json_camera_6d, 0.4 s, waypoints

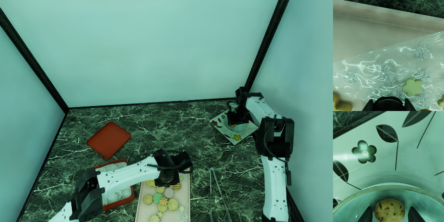R 378 69 974, 1 51 86, 99 -13 7, 44. L 1 316 786, 1 53 85, 99 -11 5, 37. Camera 813, -3 -67 -74
{"right": {"position": [0.378, 0.069, 0.974], "rotation": [-0.144, -0.850, 0.507, 0.990, -0.127, 0.069], "gripper": 0.044}, "left": {"position": [0.001, 0.316, 0.786], "rotation": [-0.121, -0.839, 0.530, 0.993, -0.109, 0.053], "gripper": 0.037}}

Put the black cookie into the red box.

{"right": {"position": [0.378, 0.069, 0.974], "rotation": [-0.144, -0.850, 0.507, 0.990, -0.127, 0.069], "gripper": 0.044}, "left": {"position": [-0.001, 0.319, 0.785], "rotation": [-0.127, -0.834, 0.537, 0.992, -0.107, 0.067], "gripper": 0.000}}
